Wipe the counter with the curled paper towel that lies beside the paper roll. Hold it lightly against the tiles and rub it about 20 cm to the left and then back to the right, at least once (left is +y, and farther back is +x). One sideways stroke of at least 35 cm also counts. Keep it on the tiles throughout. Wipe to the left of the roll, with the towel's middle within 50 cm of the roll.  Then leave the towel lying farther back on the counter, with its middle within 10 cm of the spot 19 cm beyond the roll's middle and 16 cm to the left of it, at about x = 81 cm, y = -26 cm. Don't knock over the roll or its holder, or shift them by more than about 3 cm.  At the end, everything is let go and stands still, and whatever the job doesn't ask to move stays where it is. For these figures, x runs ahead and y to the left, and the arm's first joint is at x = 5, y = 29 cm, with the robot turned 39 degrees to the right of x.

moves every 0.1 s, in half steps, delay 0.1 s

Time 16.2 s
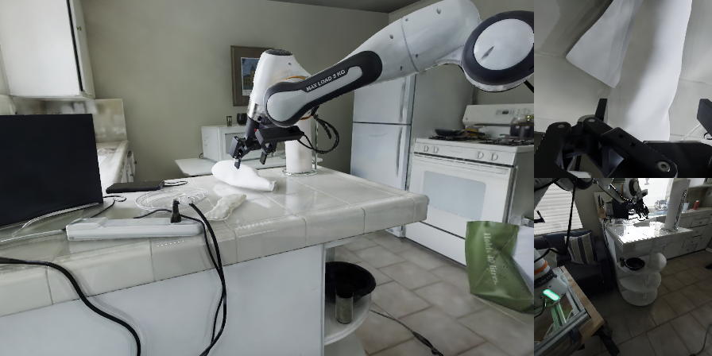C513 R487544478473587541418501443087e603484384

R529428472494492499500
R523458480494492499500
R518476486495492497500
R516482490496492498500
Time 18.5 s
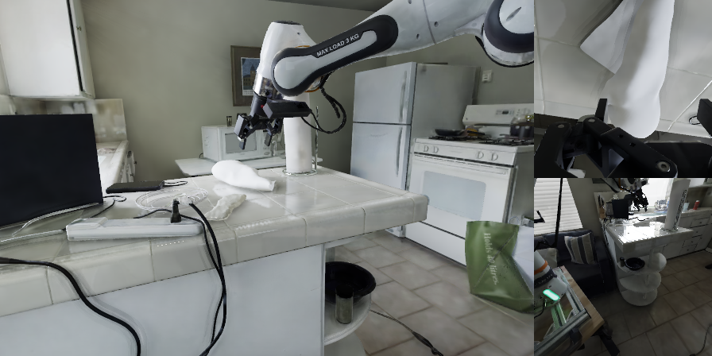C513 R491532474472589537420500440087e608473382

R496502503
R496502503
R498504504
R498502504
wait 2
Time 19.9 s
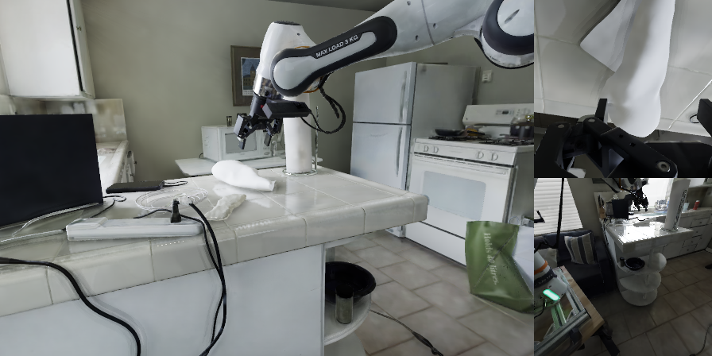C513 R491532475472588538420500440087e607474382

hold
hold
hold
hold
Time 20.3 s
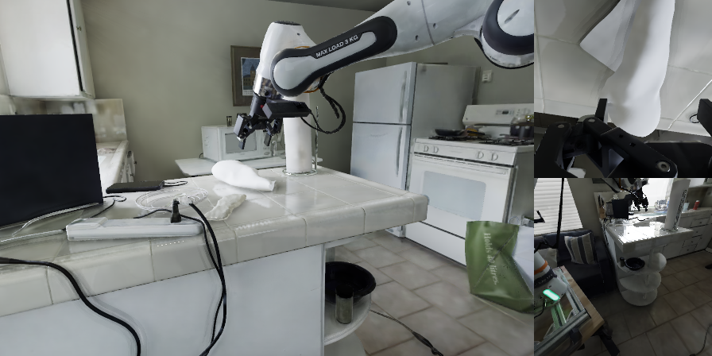C513 R491532475472588538420500440087e607474382

hold
hold
hold
hold
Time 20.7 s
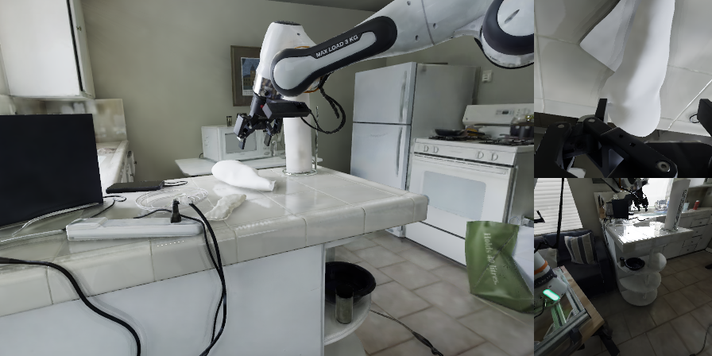C513 R491532475472588538420500440087e607474382

done
